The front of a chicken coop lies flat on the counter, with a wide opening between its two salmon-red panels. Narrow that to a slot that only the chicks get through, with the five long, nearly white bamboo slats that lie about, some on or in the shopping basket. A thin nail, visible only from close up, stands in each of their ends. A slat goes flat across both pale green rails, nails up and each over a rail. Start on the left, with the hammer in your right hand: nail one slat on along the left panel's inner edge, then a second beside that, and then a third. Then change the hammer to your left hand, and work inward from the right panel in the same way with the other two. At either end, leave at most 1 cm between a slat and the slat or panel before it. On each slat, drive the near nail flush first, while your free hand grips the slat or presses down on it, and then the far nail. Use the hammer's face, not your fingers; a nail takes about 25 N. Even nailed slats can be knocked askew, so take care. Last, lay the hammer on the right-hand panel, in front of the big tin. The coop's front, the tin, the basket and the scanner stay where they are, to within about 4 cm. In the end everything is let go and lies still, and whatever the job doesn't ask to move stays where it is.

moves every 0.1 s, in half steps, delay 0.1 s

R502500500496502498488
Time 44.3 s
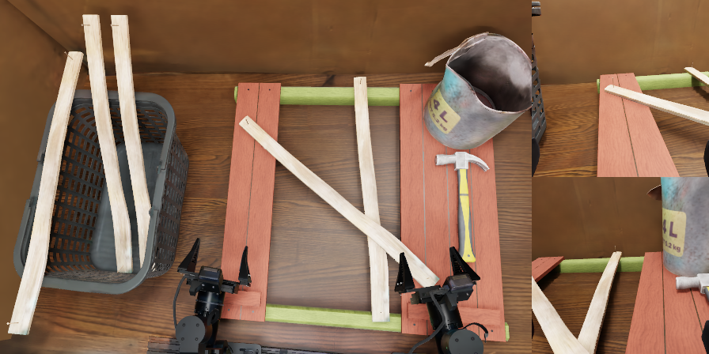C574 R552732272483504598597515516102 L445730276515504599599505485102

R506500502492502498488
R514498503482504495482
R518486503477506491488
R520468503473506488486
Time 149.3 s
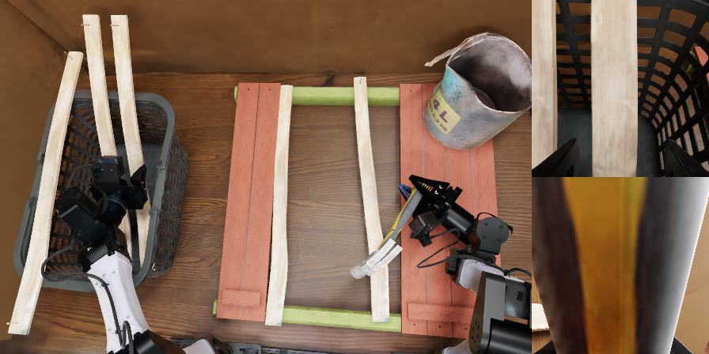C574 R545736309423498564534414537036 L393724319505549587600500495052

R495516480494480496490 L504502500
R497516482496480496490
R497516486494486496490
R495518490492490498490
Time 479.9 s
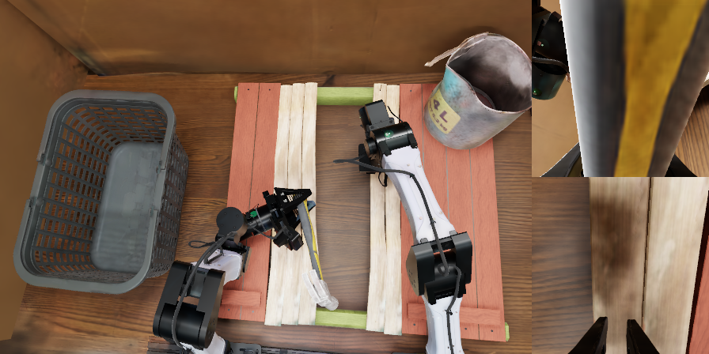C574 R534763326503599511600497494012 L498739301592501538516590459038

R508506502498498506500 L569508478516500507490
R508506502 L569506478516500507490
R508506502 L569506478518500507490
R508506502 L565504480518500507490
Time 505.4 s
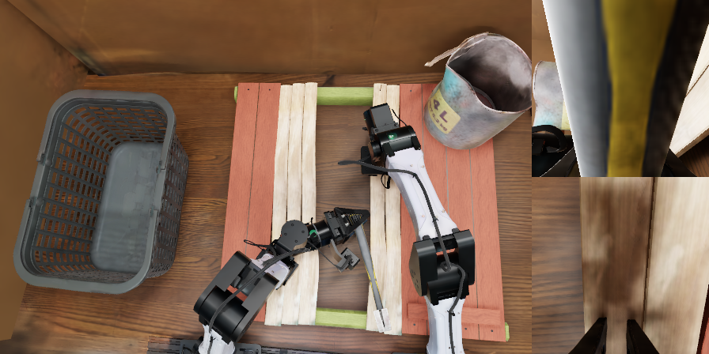C574 R535767326500599510600500495012 L526751294593510535494599488038

R506516500
R506516500
R504516500
R506516500
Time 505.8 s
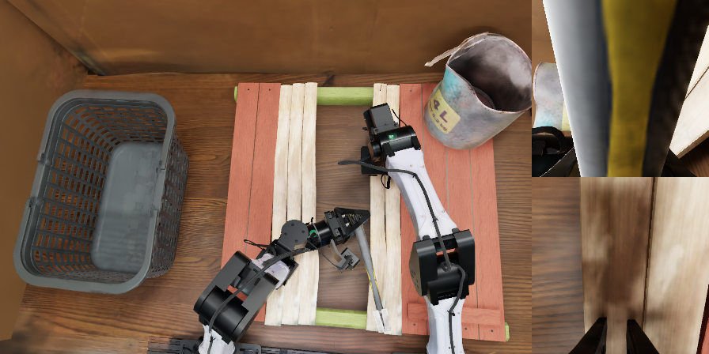C574 R535767326500599510600500495012 L526751293593510535494599488038

R506516500
R504516500
R504508500
R506500500
R510486495496502500500
R515470489
R529456474494500500500
R538444466494498500500
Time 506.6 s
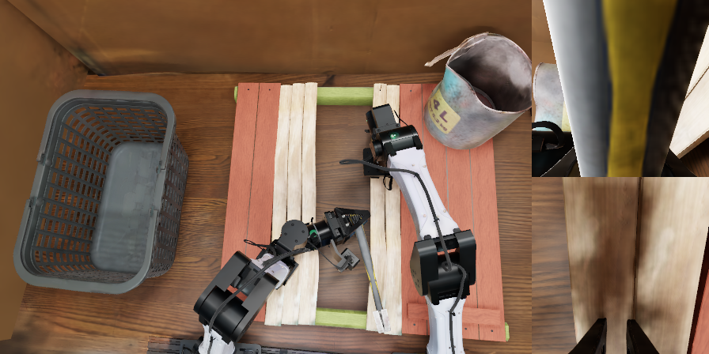C574 R537767323501600505600499494012 L526751293593510535494599488038

R531444474
R532444466500496504500
R537454452496494504500
R544460435490494505500
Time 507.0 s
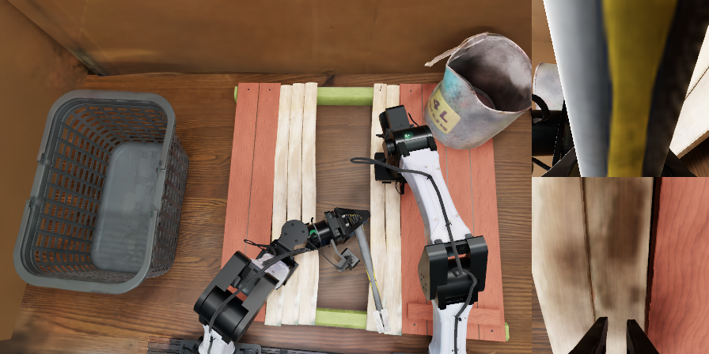C574 R544763316502600498600498494012 L526751293593510535494599488038

R532464458496494504500
R525466456496494504500
R527468444492492504500
R536468430488494505500
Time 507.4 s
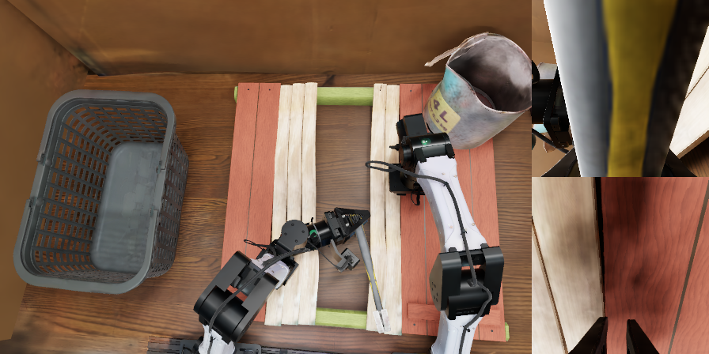C574 R551761306502599490600498495012 L526751293593510535494599488038

R525468454496494504500
R515470451494494504500
R510474435490492505500
R513476421486494505500
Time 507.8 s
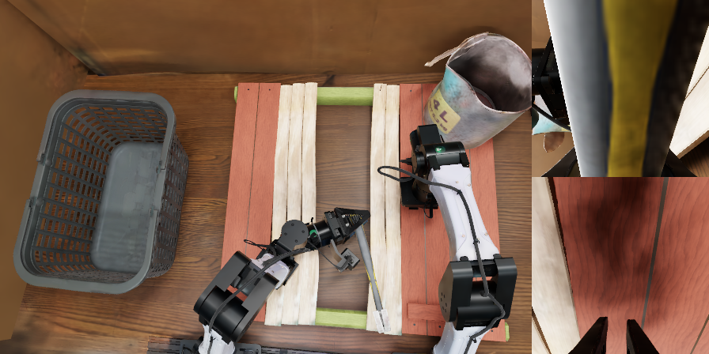C574 R555760296501598481600498497012 L526751293593510535494599488038

R509476419486494505500
R499476418486494505500
R493480422486494505500
R493482444492496504500
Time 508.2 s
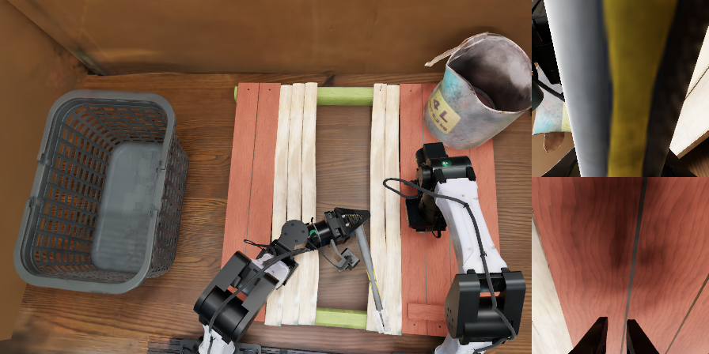C574 R557758282501595470600498498012 L526751293593510535494599488038

R491484452494496504500
R489484457494496504500
R489484457494496504500
R490484465496496504500
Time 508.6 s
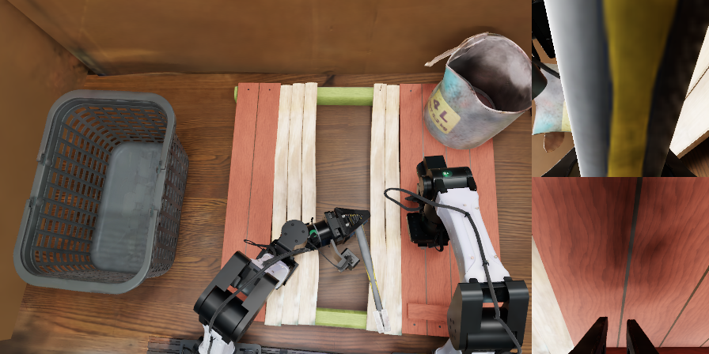C574 R558758274501593464600498499012 L526751293593510535494599488038

R490484471496496504500
R491484477
R489486481500496504500
R489486481
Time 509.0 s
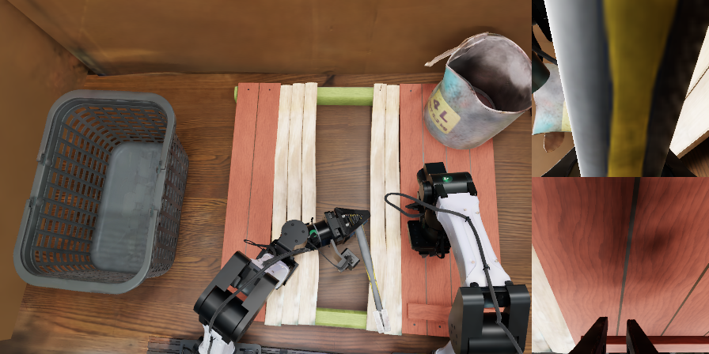C574 R558758270501592460600499499012 L526751293593510535494599488038

R489486481500496504500
R489486479498496504500
R487486485
R487486491502496504500
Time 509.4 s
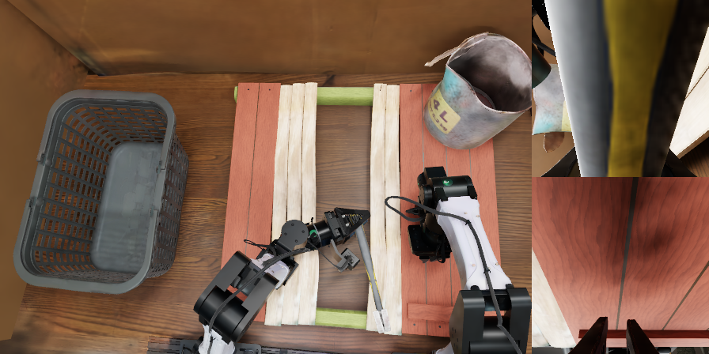C574 R558758267501591458600499499012 L526751293593510535494599488038

R488486495504496504500
R488486495504496504500
R488486497504496504500
R488486497504496504500
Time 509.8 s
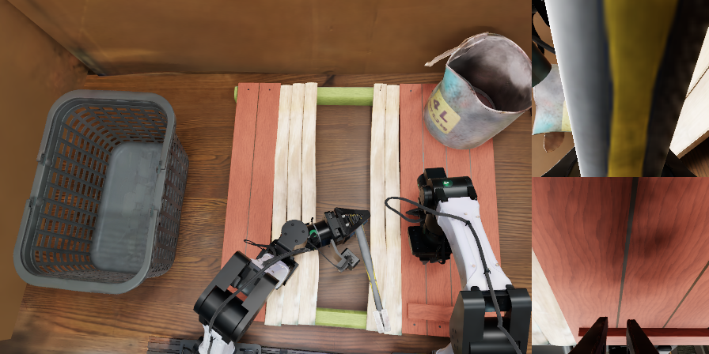C574 R557758267500591458600499499012 L526751293593510535494599488038

R490490497
R494494498
hold
hold
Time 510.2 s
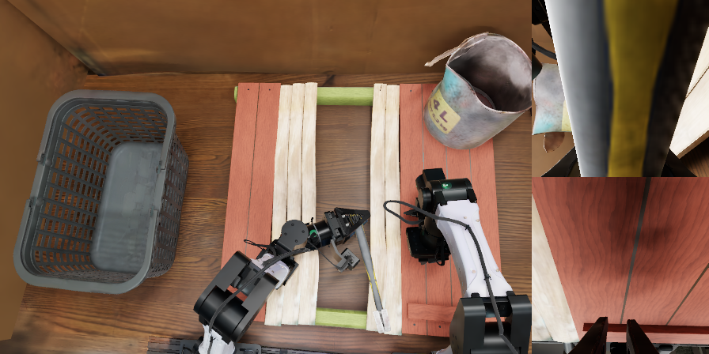C574 R556756267500592460600500500012 L526751293593510535494599488038

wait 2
R500498504504500500500 L490496503498498498490
R500498508508500500500 L482494505494496494490
R501494520518500501500 L463486510485492489490
R502492532528500500500 L445478513477488483490
R502488540538500500500 L423474519467484478490
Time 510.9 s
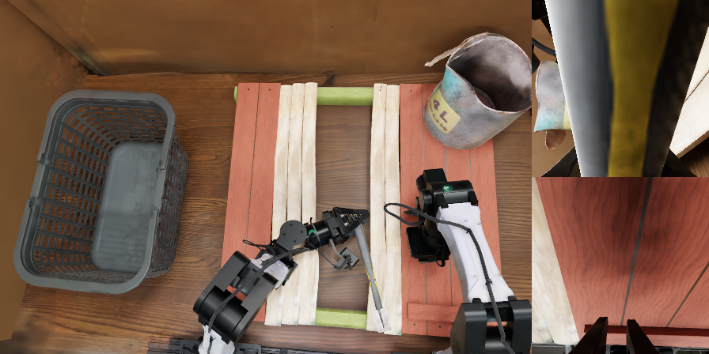C574 R556755269499594467600501501012 L523750294593508537497599485038

R502486542542500500500 L417468521462482472490
R504490530530500498500 L437478512467488478490
R506490532530500498500 L436480510463488476490
R506494538534500498500 L428480510463486476490
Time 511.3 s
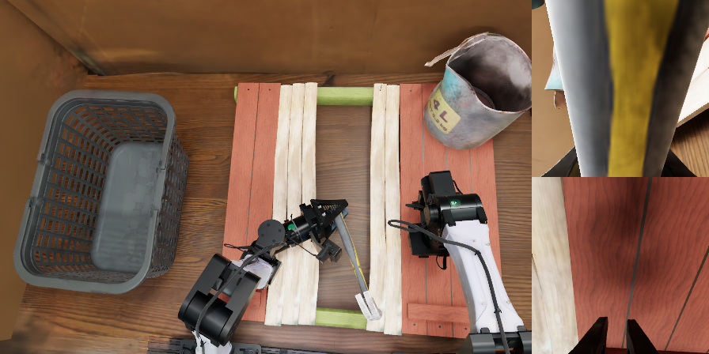C574 R556753274498599487600502501012 L513745298590504544510595471038

R506492532528502496500 L438482510469488480490
R508488532530502496500 L435478516467484478490
R508490540538502496500 L429480518465482476490
R508492530528502496500 L443490513471486480490
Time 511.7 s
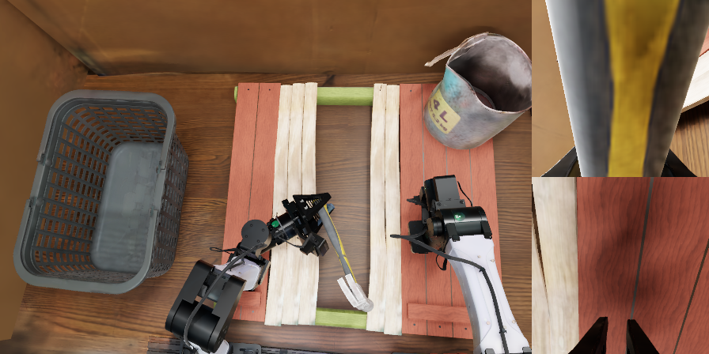C574 R555752280497600508600503502012 L502740302586500551523589460038

R510488529530502496500 L447494525473478482490
R508490542536502496500 L450500535473472484490
R511486545544504495500 L449498557479458485490
R511482545546504495500 L448498577485448487490
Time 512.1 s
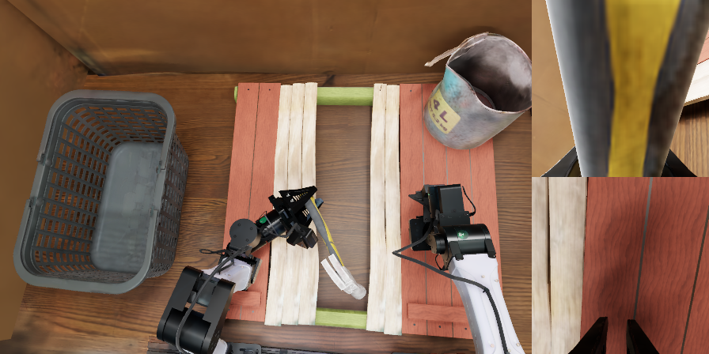C574 R555749287496596529600503503012 L497738306581500559535581453038

R511484543544504497500 L453498591489440491490
R511488543542504498500 L458496601494436492490
R511494543542504498500 L460500605496434494490
R513496543542504498500 L460506603496434494490
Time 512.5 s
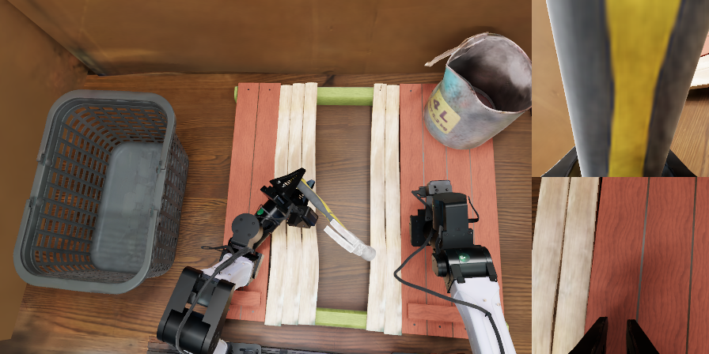C574 R555746295496583555600503504012 L492736318563499578549578461038

R512500541542504496500 L456510603496432496490
R514502541542506496500 L454504603498430496490
R514504539542506498500 L454500599500430496490
R514504539540506498500 L454494597502432496490
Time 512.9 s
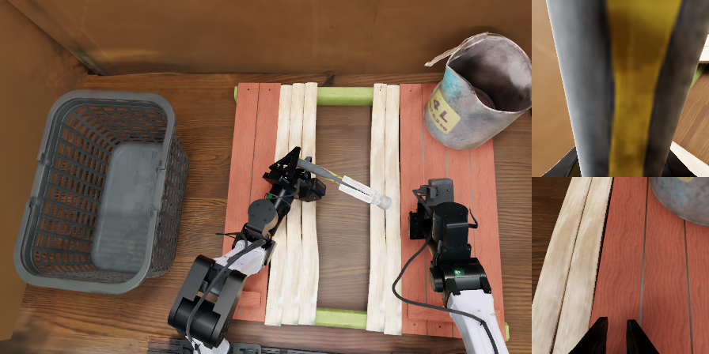C574 R555745304495564577600502504012 L490737333538502592558577474038

R514506537540506498500 L455494591502434498490
R514512539538506498500 L457492587502434502490
R516526537534506498500 L464490576502436508490
R516530537534506498500 L468488570505438514490
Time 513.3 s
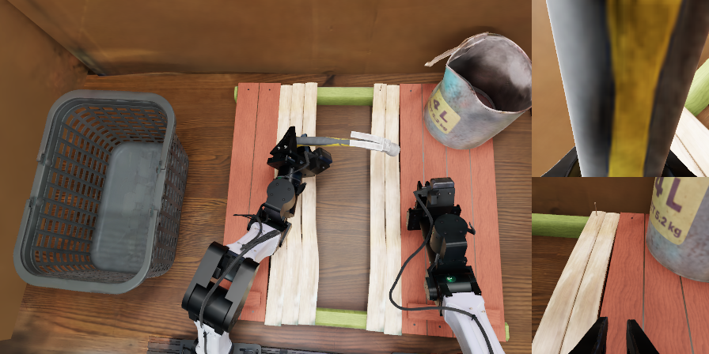C574 R555742312494537593600502506012 L487739346511507599561578488038

R518530539534508498500 L472486564505440520490
R518532539532508498500 L476486562503440524490
R518532535526508498500 L475488558502440528490
R518532529520508499500 L477484553504442528490
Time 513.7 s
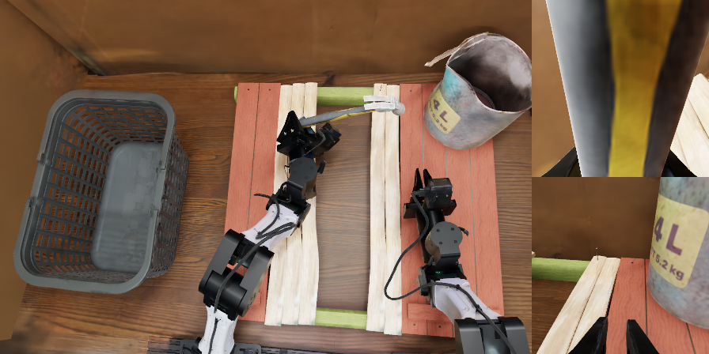C574 R554742319494511599600500506012 L486741356485509599552585500038

R519528519510508499500 L476480533505456520490
R521522515506508500500 L476480527505460518490
R519508515508508502500 L482478527505464518490
R519506515508508502500 L488478529505466516490
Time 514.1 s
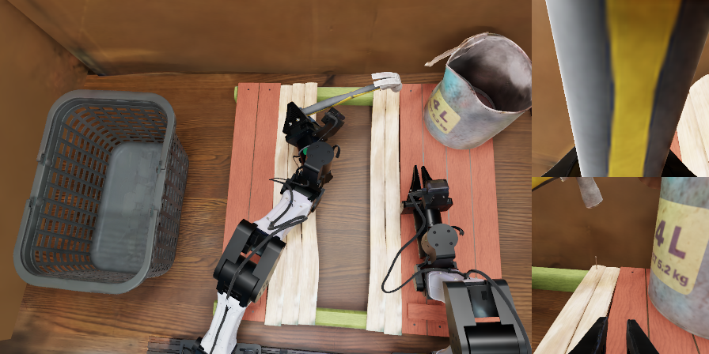C574 R554744321494505600600500506012 L484742362467508594540591507038

R521508515504508500500 L489484521501472520490
R521506513502508500500 L489488515499476524490
R521500513502508500500 L491488513499480524490
R521500513504508502500 L492492508496484526490
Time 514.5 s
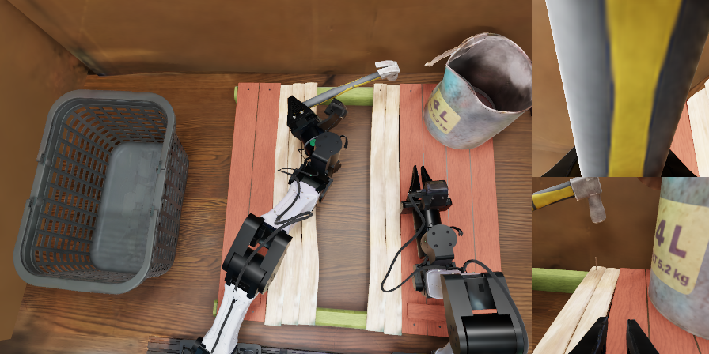C574 R554745321494504600600500506012 L484743365458506591527596506038

R521500513504508502500 L494494506494488528490
R519500513502508502500 L496490504495490524490
R513496509 L496486504499492518490
R506494506 L498480504504494508490
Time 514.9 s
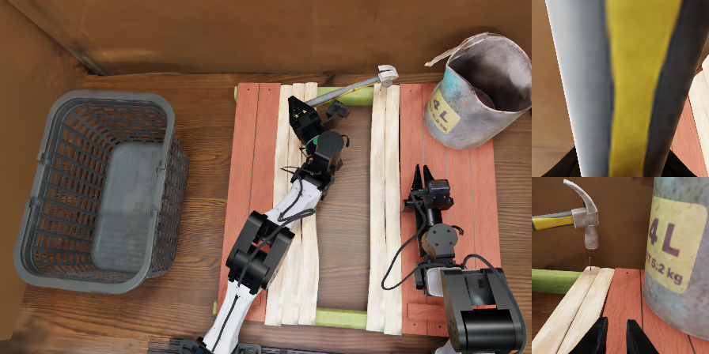C574 R556745322497503600600499503012 L483746366456507589511599498038

R504500502 L498474504510494501490
L498472504512494495490
L498474504512492493490
L498474504512492493490
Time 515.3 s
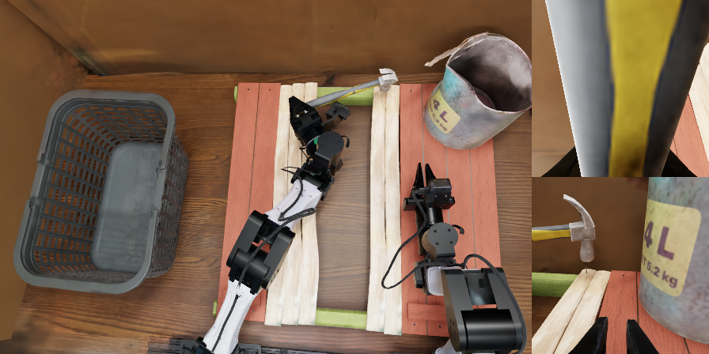C574 R557745322498503600600499502012 L483746366455506589508600498038

L498478502512494493490
L496486500508496496490
L498496500
hold
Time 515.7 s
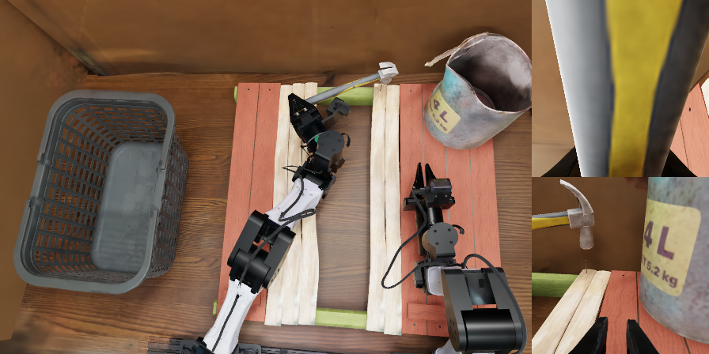C574 R557745322498503600600500502012 L483743366453503588511599503038

hold
hold
hold
hold
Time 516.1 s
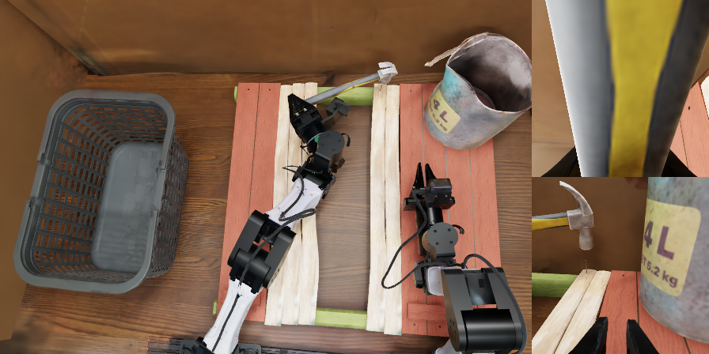C574 R557745322498503600600500502012 L483743366453503588511599503038

hold
L500500504505500488490
L500502506509500477490
L500502506525500448490
L500500504540498424490
L498498504513500477490
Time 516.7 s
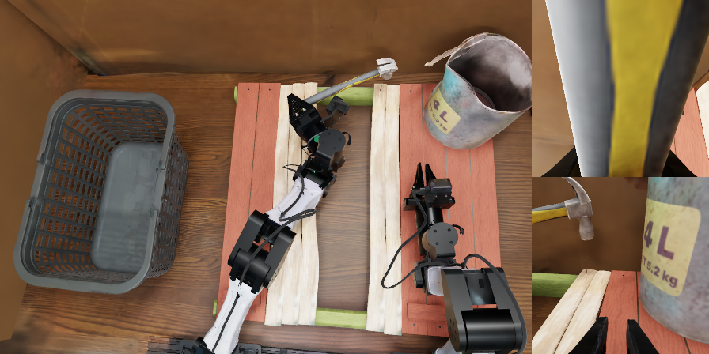C574 R557745322498503600600500502012 L483744366453504588528596510038

L498496504478502541490
L498502502446504597490
L496512500426504631490
L496512498463502560490
